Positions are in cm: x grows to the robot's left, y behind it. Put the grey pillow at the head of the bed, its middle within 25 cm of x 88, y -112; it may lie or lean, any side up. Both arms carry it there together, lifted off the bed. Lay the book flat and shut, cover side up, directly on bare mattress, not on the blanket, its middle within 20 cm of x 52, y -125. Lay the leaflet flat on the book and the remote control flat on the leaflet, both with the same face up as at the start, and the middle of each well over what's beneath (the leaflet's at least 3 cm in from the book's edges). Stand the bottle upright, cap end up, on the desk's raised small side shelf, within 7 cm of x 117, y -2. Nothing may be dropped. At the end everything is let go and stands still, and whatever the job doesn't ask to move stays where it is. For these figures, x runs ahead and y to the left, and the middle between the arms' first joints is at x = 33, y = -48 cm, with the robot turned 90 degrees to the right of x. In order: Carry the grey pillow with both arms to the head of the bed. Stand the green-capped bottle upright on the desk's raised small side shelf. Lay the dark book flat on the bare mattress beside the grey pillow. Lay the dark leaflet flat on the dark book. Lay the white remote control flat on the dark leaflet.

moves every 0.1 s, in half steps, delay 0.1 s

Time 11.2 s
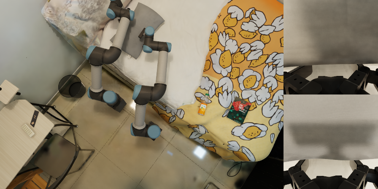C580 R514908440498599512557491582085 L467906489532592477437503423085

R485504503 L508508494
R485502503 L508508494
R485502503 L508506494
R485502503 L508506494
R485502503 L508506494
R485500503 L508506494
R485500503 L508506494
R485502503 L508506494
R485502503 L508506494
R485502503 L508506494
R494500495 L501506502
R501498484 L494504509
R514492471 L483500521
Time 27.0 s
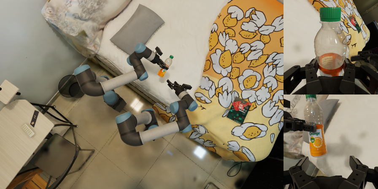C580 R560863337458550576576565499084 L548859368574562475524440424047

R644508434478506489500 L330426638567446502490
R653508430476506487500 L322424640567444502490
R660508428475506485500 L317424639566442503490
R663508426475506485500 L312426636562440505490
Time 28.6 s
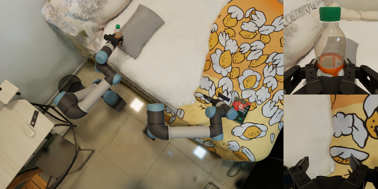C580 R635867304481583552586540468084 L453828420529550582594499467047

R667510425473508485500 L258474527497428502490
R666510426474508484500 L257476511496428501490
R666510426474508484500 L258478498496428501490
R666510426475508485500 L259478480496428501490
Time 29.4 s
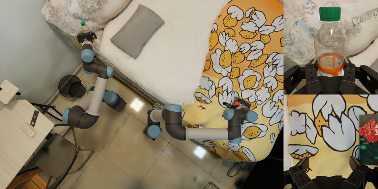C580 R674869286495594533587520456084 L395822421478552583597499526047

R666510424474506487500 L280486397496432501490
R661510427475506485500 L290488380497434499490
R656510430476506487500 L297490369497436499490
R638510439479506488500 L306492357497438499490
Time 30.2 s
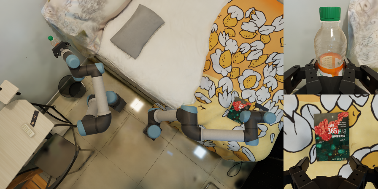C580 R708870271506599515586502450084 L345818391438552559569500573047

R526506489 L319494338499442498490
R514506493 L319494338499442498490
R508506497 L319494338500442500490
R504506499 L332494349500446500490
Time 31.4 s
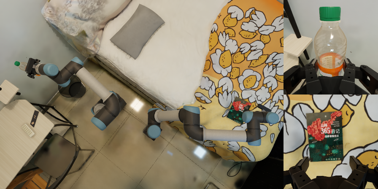C580 R713871269507599513586500449084 L299816350417553520523500597047

L496504501
L498504501
hold
hold
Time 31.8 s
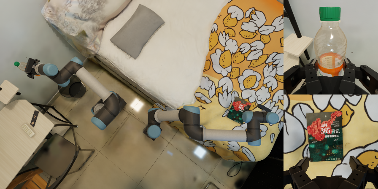C580 R713871269507599513586500449084 L298816350418553519523500597047

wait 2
R505508511 L491500494499498503490
R509514520 L479500488
R524536552 L450500467501492509490
R536558580500498500500 L422502447501488512490
R551582616 L386502423500482517490
R563602644499496498500 L357502402500478522490
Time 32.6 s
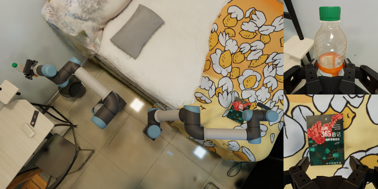C580 R715874273507599513586501449084 L293816347416551517520500598047

R571616665499494498500 L335502388502474523490
R576624676499494498500 L323502379501472526490
R570620668501494497500 L317502374502472528490
R565616657 L313502372502472528490
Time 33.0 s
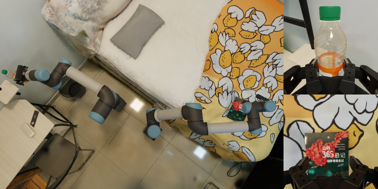C580 R721886289507599513587501451084 L277816337411544510512501599047

R549614619 L326502380501474526490
R535614585 L340500389502476523490
R522602553 L375510411501480519490
R513590530 L406520431500484514490
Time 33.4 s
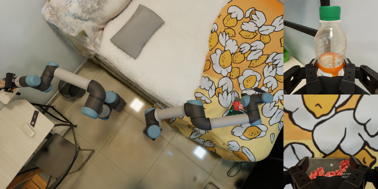C580 R728900305507599513588500452084 L256817322406534500500501600047

R502568506 L440532456501490509490
R493548490498498501500 L465542473500494507490
R486530476 L481542484
R480512468 L490540492
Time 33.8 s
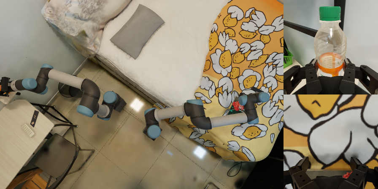C580 R729910308507599513588500453084 L245820315404528494494500600047

R475504454 L497530495
R470500443500498500500 L498520497
R464500430 L499514498499500498514
R460500421500496500500 L499510498499500498509
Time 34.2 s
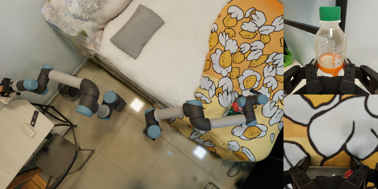C580 R727912304506599513588500453084 L244823314404527494494500600047

R456500416 L499508498499500498527
R455498414502494499500 L499506498499498498527
R454496413 L499506498500498500538
R454496413502494499500 L499506498500498500527
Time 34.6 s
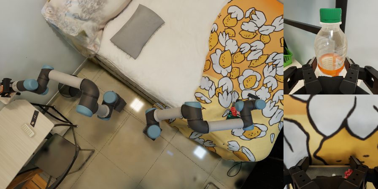C580 R722912294506599513589501455084 L244824314404527494494500600061

R454496413 L514504500500500500522
R454496413499494498500 L531500503502500499511
R455496417 L572496506502500499506
R456498419 L612490510
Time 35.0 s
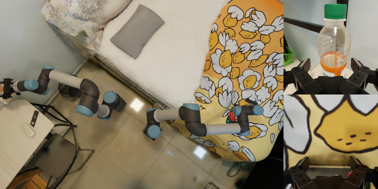C580 R717912285505599513590501457084 L244825314404528493493501600085

R461498430499496498500 L643488513
R468496440 L663486514
R479496459 L644488512
R488494472 L621490509
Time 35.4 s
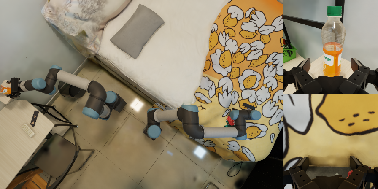C580 R711913275505599513591500459084 L260824315404528493493500600085

R497488492 L582492506
R505482507 L549492505
R504460502 L528494505
R501436497 L515494504
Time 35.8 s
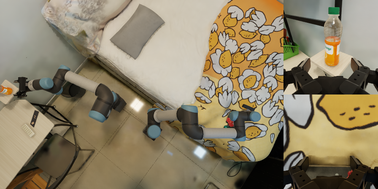C580 R710912273505599513591500459084 L271824315404528493493500600085

R494406485 L509494503
R489380474 L507494503
R489384471 L504494502
R491396472 L501496502
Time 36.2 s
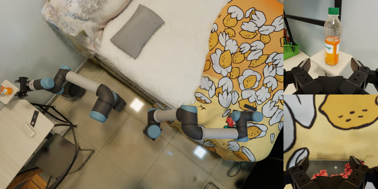C580 R709903272505599513591501459084 L272823316404528493493500600085

R494424480
R495450486
R499468491
R499480496
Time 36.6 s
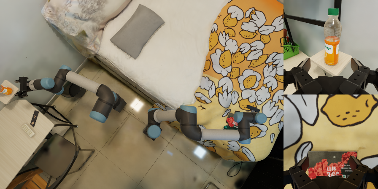C580 R708894269505599513591501459084 L273823316404528493493500600085

R501486497
R502488499
R502490499
R502492499
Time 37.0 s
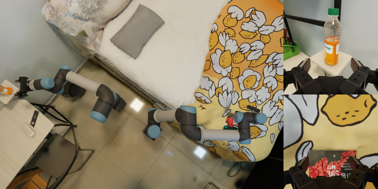C580 R708893269505599513591500459084 L273823316404528493493500600085

R502496499
hold
hold
hold
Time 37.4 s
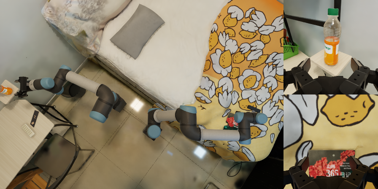C580 R708892269506599513591500459084 L272823316404528493493500600085

hold
R491500494501498494500 L500500490501498497500
R483498485499496488500 L502502482502496492500
R458492464495490472500 L505504458506490481500
R436486442492486457500 L507508437510484469500
R405478415485480437500 L510510410514478456500
R377472393481474420500 L513512389518472446500
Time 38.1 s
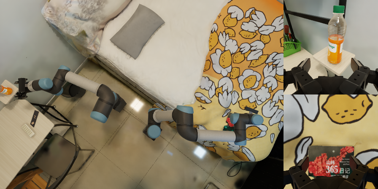C580 R706891266513598512592493461084 L272824313406533491491499600085

R358476377478472406500 L514514373520468437500
R343480368475468398500 L517514364522464434500
R335494364475468393487 L520516360523464431500
R329506363474466392487 L521516359523462431500
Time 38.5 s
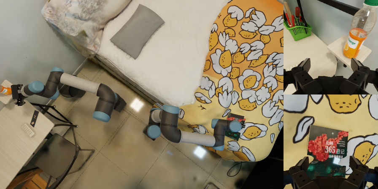C580 R690887250549587509585454474084 L273825298419557483477495597085

R328522364474468392473 L521518359523462431500
R327532367474468392473 L521516359523462431500
R339538380476470402474 L520516367522464434500
R351538394476472409477 L519514377521468439500
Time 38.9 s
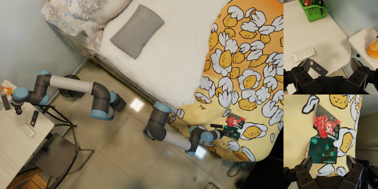C580 R671888233581558511558420490066 L275827281442579479461496592085

R378532422480478429484 L516512404517474451500
R405524444484484445488 L514510425513480462500
R437518468489490466495 L510508452507486475500
R461512483495494482500 L507506471504492485500
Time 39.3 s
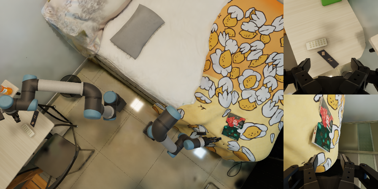C580 R657892222594532515532405501048 L277828269461590480450498587085

R478510493499496491500 L504504485502496492500
R489508498 L503502493
R494506499
R497506502
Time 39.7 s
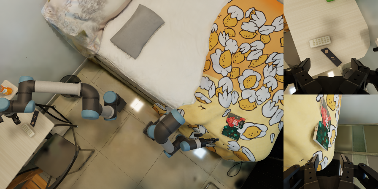C580 R653892220596524517524403504045 L277828266468592480448500585085

R498506501
R498504501
hold
hold
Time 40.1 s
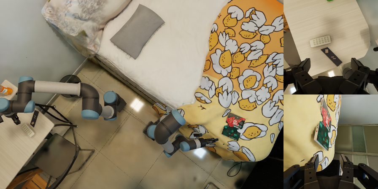C580 R652893220595524517524403504045 L278828266468593480447501585085

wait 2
R506510505499500498500 L500506500502496499500
R512522511498500497500 L498512501503494498500
R528550527496500491491 L497528499507486495500
R540576540494500485491 L497542499510478493500
R551592549495500482485 L494566499515466490491
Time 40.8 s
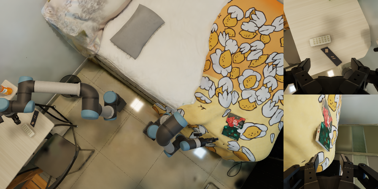C580 R654896221596523517523403504045 L277830266469593480445500584085

R557600558494500480485 L493586497518456487491
R567580551496500483490 L492608498523446484485
R574558544496500488492 L491624497525438480485
R572534533497500492500 L489636498528432478483
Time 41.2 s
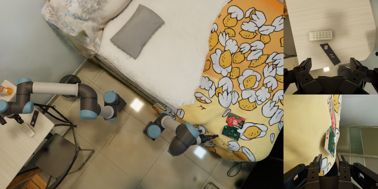C580 R660907227597517517516401507031 L277839266477596482432497573078

R570518524 L489642498530428477488
R561504518 L489638498530430477485
R555496513 L492632498528432478488
R548492510 L492616498525442480488
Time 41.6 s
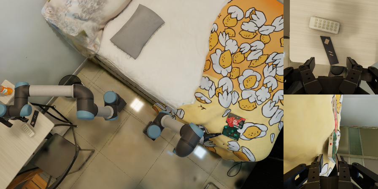C580 R668910230598515517514401508028 L275854265489599490414496550065

R546488510 L494602499520450484491
R540488509 L496578498515462487493
R537488508 L497560499512472489500
R529490507 L497538499507482493500
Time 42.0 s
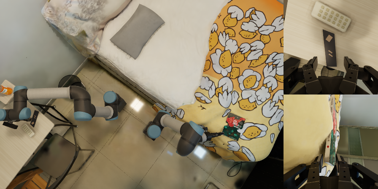C580 R673909231598515517513401508028 L274865265497600497405498532056

R519490504 L500524500505488497500
R512492504502500499492 L500516500503494498500
R508494502502500499492 L500510500
R506494501501500497472 L500508500
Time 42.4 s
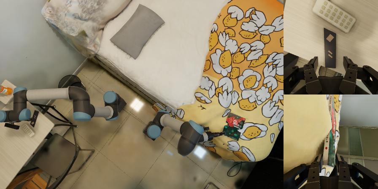C580 R676909231598515517514401508028 L274869265500600500403500524054

R504494502499500498472 L500506500
R503496501499500498479 L500504500
R501498502500500500480
R500486500500500500487
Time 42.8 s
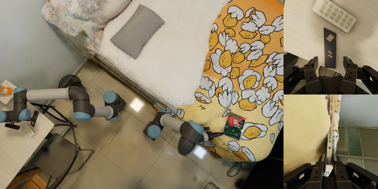C580 R677908232598514517513401507013 L274870265500600500403500524054

R500474500501500502487
R500440500503500505487
R500410500504500509490
R497384499505500511490
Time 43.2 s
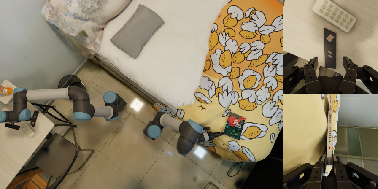C580 R677906232598514517513401507013 L274870265500600500403500524054

R497366499506500513490
R497380499505500511490
R496398501504500509490
R496430501502500506490
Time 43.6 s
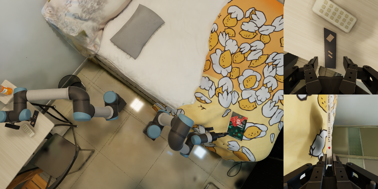C580 R677891232597519517518402504011 L274870265500600500403500524054

R497456499
R497476499
R499488498
R500494500
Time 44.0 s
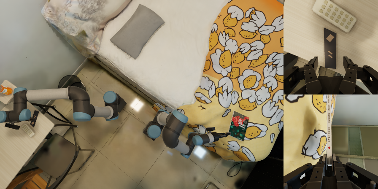C580 R677884232596521517520402504011 L274870265500600500403500524054

hold
hold
hold
hold
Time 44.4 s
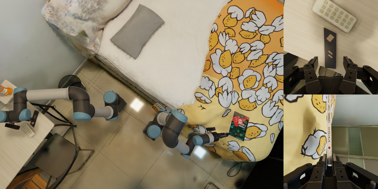C580 R677884232596521517521402504011 L274870265500600500403500524054

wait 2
R495492511501496502490 L500512500
R490484521499492503490 L500524500
R480460555498482508490 L502552499
R471438584498472511490 L502576499
R454412622496458515490 L503584498
R442394652494448519490 L504586499
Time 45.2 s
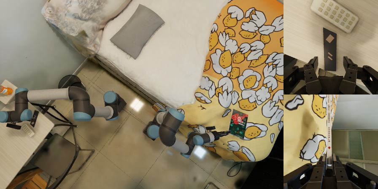C580 R675880237594524523523403506011 L273876265500600500403500524054

R425392676493438517490 L504574499
R409398692493432517490 L504564499
R392418702494428512490 L502548499500500500492
R380438705494426509490 L502536499500500500492
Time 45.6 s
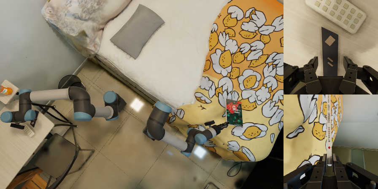C580 R667867256584532543528405515011 L274885265500600500403500524054

R368460706496424505490 L502524499500500500487
R362474705498424504490 L502516499500500500487
R357484704499424503490 L502510499500500500484
R356488702499424503490 L502508499500500500488
